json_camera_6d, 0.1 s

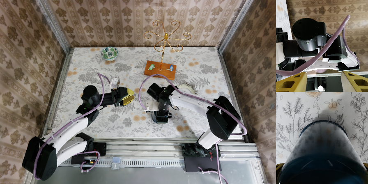R 129 119 958, -2 45 89, 5 -89 46, 84. L -29 16 784, 99 -16 5, -3 -46 -89, 39. Camera 966, -2 -49 -87
{"right": {"position": [0.129, 0.119, 0.958], "rotation": [-0.998, -0.060, 0.003, 0.055, -0.888, 0.456], "gripper": 0.084}, "left": {"position": [-0.029, 0.016, 0.784], "rotation": [-0.161, -0.872, 0.463, -0.031, -0.464, -0.885], "gripper": 0.039}}

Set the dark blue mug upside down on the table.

{"right": {"position": [0.138, 0.132, 0.961], "rotation": [-0.999, -0.030, 0.039, 0.045, -0.872, 0.488], "gripper": 0.049}, "left": {"position": [-0.029, 0.016, 0.785], "rotation": [-0.161, -0.871, 0.464, -0.030, -0.465, -0.885], "gripper": 0.040}}
